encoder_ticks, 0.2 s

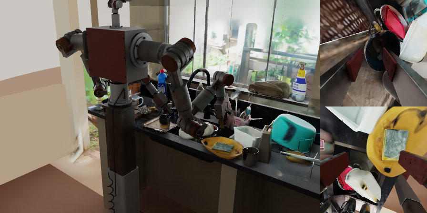R joints 113 -87 -70 -108 -6 118 53, 411 -454 164, 20 -9 -97, -96 -23 -18, 83. L joints -110 -90 136 -79 -38 57 -13, 529 32 76, 16 -66 -74, -48 -70 52, 32. Torso joints 393. Base. Camera -1127 -1173 867, 74 58 -34, 62 -79 0
3330,1059,1256,814,1975,3388,2654,83,792,1020,3601,1151,1611,2701,1897,32,393,0,0,2048

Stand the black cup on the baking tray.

3330,1059,1255,814,1975,3388,2654,84,774,1033,3600,1111,1622,2756,1843,42,393,0,0,2049
